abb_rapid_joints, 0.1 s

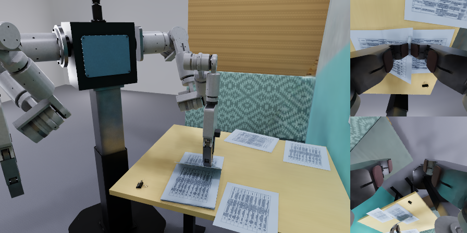R joints 152 -107 -63 -100 123 -142 -140, 355 -435 200, 0 2 -100, -100 3 0, 101. L joints -120 -95 127 -105 -19 130 -88, 478 271 88, 1 -2 -100, 62 -79 2, 15. Torso joints 324. Base. Head 16 52. Camera 1199 -404 672, -77 53 -34, 57 82 0
T_ROB_R: MoveAbsJ [151.8,-107.3,-62.6,-99.8,123.0,-142.3,-140.3], vmax, fine, tool0;
T_ROB_R: g_MoveTo 101.0;
T_ROB_L: MoveAbsJ [-120.4,-95.2,127.3,-105.1,-19.4,129.7,-88.3], vmax, fine, tool0;
T_ROB_L: g_MoveTo 15.0;
Set_torso [323.9];
Set_base [0.0,0.0,0.0];
Set_head [16.5,51.5];

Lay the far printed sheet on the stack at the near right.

T_ROB_L: MoveAbsJ [-123.7,-98.2,128.8,-95.6,-18.7,123.2,-88.6], vmax, fine, tool0;
T_ROB_L: g_MoveTo 14.9;
Set_head [16.4,51.5];
